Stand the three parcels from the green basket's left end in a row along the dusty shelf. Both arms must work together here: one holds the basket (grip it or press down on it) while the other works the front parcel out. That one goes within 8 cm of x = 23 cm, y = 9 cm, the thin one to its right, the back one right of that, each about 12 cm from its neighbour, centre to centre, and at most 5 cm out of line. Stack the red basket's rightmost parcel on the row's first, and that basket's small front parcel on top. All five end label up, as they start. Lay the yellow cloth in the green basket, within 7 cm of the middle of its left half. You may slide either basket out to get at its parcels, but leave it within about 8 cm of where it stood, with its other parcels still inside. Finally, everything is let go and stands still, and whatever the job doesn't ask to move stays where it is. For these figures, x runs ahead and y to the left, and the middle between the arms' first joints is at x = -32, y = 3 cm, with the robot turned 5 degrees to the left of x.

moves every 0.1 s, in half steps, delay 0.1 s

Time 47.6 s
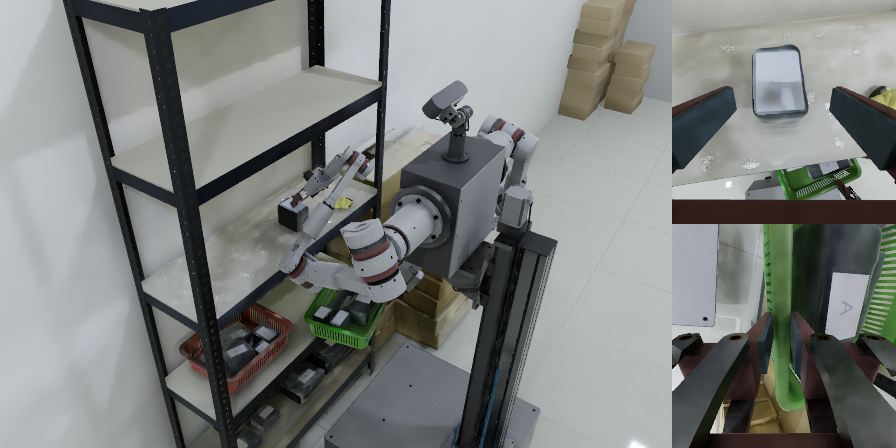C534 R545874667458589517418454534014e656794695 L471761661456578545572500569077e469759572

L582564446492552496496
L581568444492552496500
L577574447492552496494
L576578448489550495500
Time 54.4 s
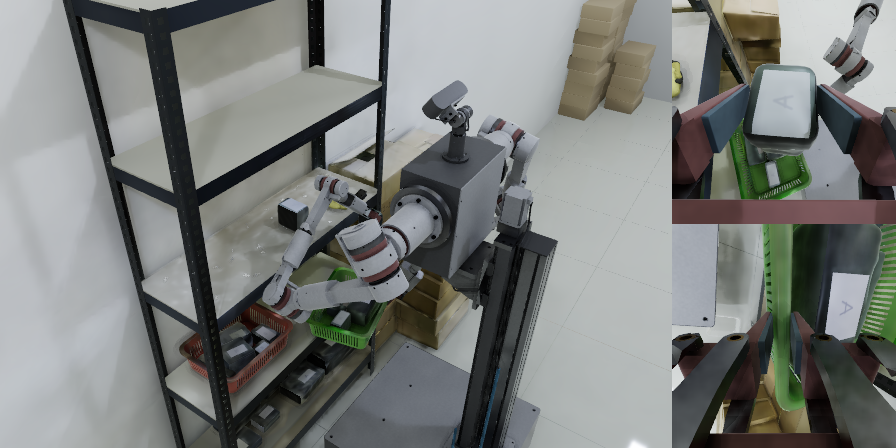C534 R545874667458589517418454534014e656794695 L529771662549570551573499432057e460765555

L493416586497486507490
L478434590499476506490
L461458590504462502490
L454474587507450500490
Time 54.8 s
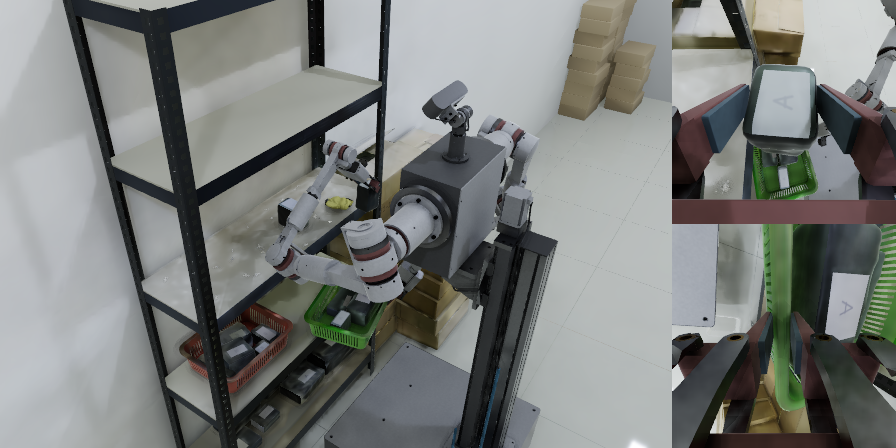C534 R545874667458589517418454534014e656794695 L526755681538573557583501444057e461749573

L441494586506446498490e507478520
L434506589507448500490e507478520
L424516589507450500490
L425520588507450500490
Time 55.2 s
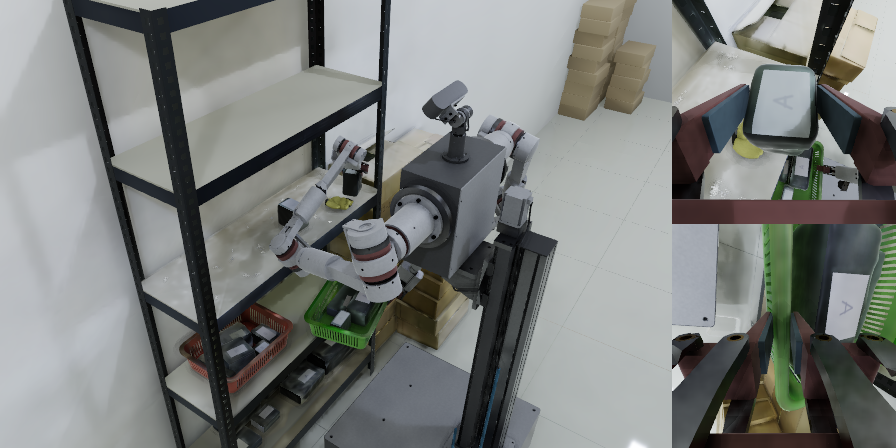C534 R545874667458589517418454534014e656794695 L511754701512569572598501482057e464745579

L426524585504452499490
L430522585506456498490e531470537
L448532562504466499490e520474528
L465540540504474502490
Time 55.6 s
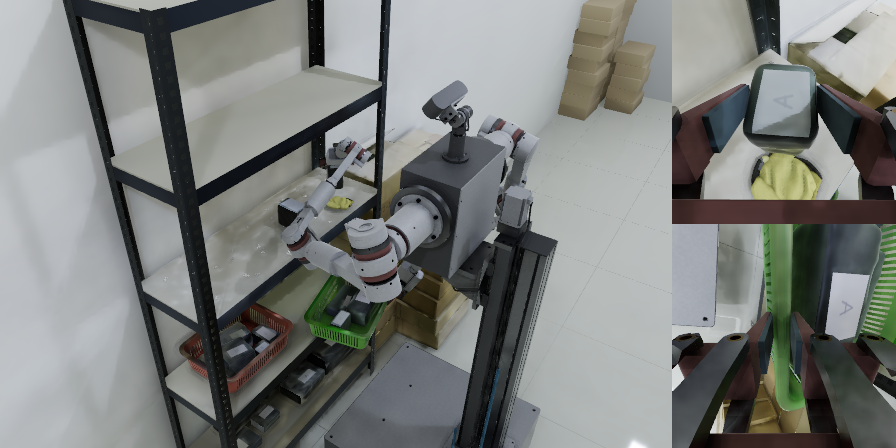C534 R545874667458589517418454534014e656794695 L495759719487565575598500518057e471743586

L484538519501486502490
L500534503e490494497
L500528500e480488492
L497524500
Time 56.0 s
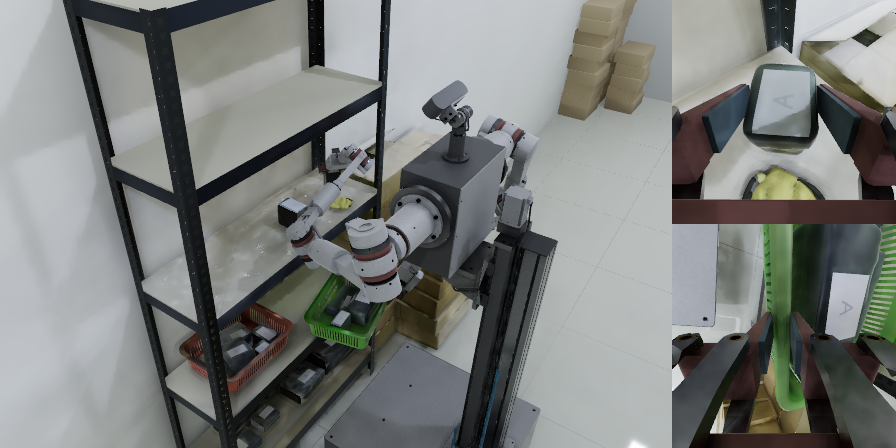C534 R545874667458589517418454534014e656794695 L494766723480564574597500526056e474742588

L499514498500500500515
L500504500500500500515
L500500500500500500513
hold
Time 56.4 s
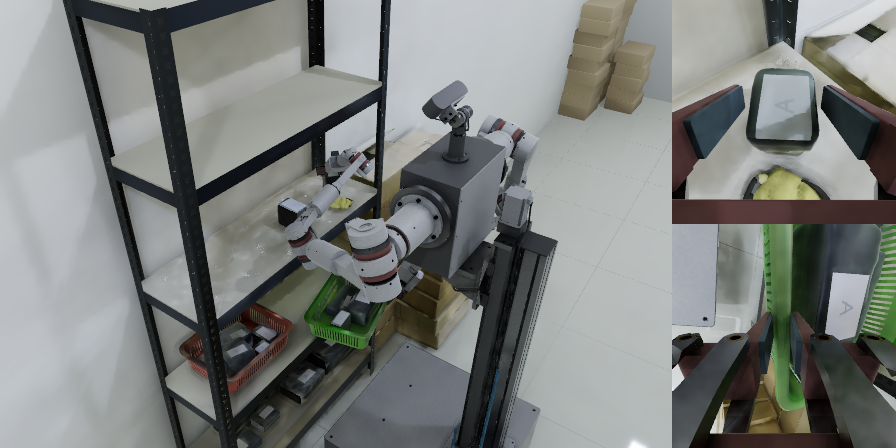C534 R545874668458589517418454534014e656794695 L493768723480564574597500526066e473742587

hold
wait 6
L504482482
L509464464
L524468438497506500500
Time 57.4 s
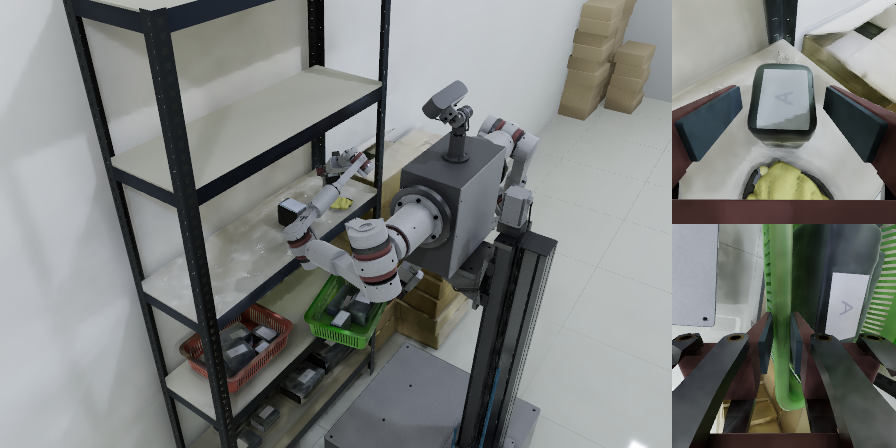C534 R545874668458589517418454534014e656794695 L494767720480565574597501526070e471741586

L534478417492508499500e456488473
L544512404486514498500e458496469
L548540399483520500500
L551554397479520498500
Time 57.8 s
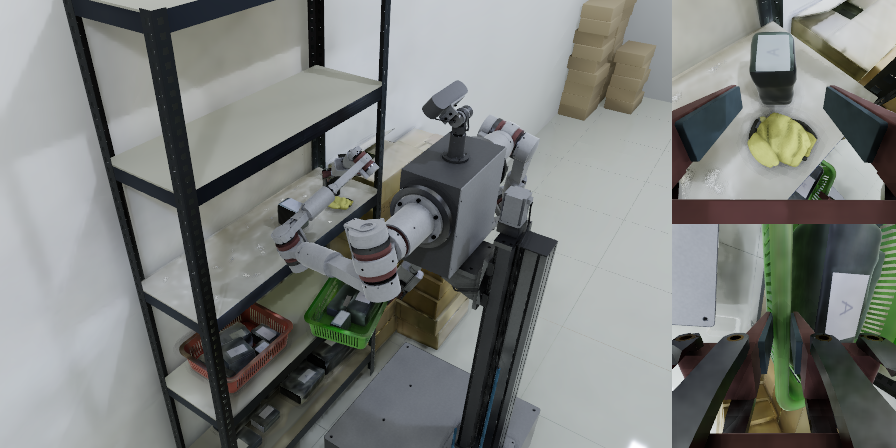C534 R545874668458589517418454534014e656794695 L502765702487570570598501518070e464741581

L553554395479520498500
L551556397480520500496
L550560398482520498500
L540570402479522498495
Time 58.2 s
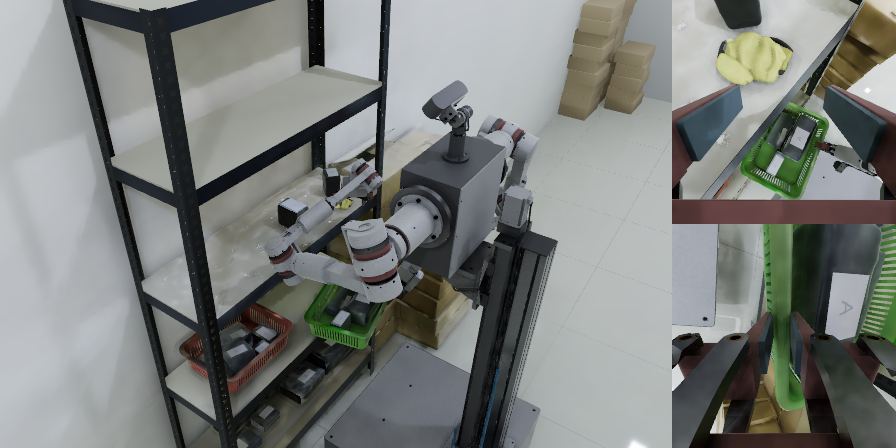C534 R545874668458589517418454534014e656794695 L513777679497581559600502502068e460747573

L533580405476522498500
L516592417489524498500e489566427
L504602426500528497500e487584393
L487616438504526495500
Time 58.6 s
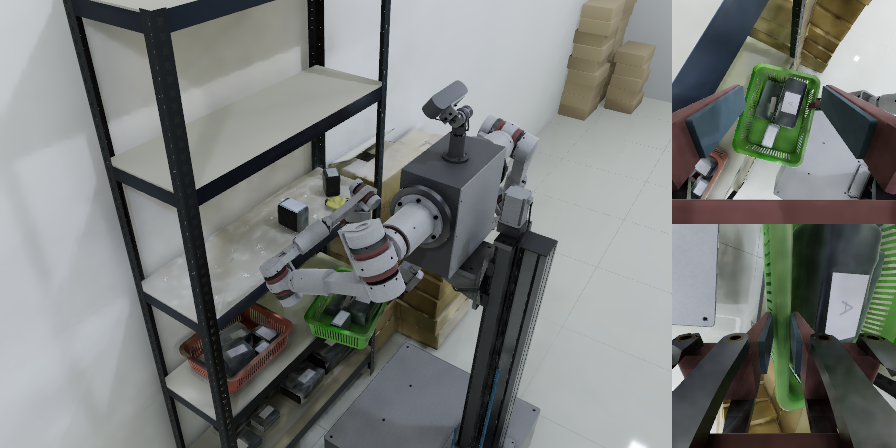C534 R545874668458589517418454534014e656794695 L519795660508586550598500482065e456757560

L471620452508524497500
L458622456506522498500
L454622457506520498500e504548382
L448620456508516497500e512546380
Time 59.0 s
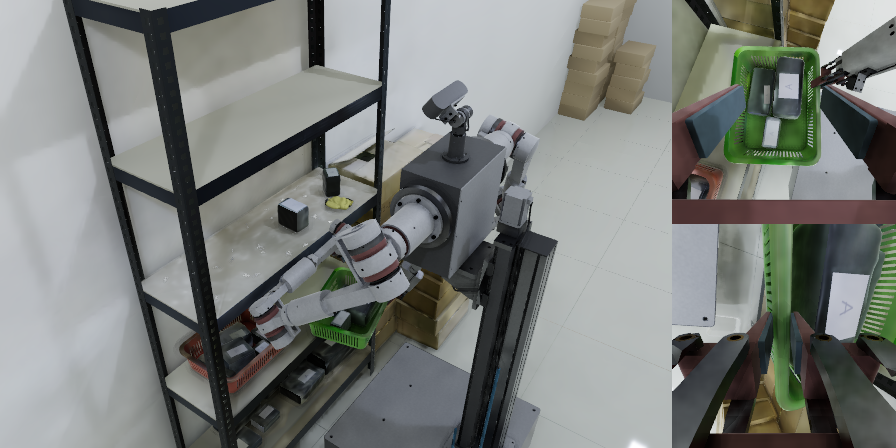C534 R545874668458589517418454534014e656794695 L514820651520583552593501463065e452768535

L450616455508512494500
L448616456508510494500
L448614461508508494500
L464612477505504496500e523522464
